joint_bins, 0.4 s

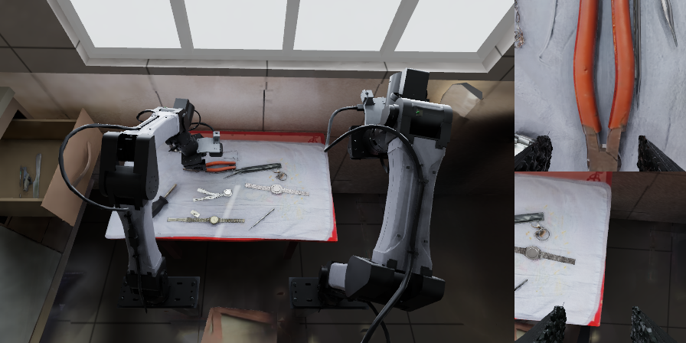R joints -13 77 99 -86 -6 -14, 272 -270 314, 44 2 -90, 3 -100 0, 43. L joints -5 120 87 -51 14 78, 408 150 38, 7 -26 -96, -99 -10 -5, 56. Camera -117 -25 856, 51 -1 -86, 0 -100 1

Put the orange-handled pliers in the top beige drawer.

128 128 128 128 128 128 118 127 132 127 129 128 128 153
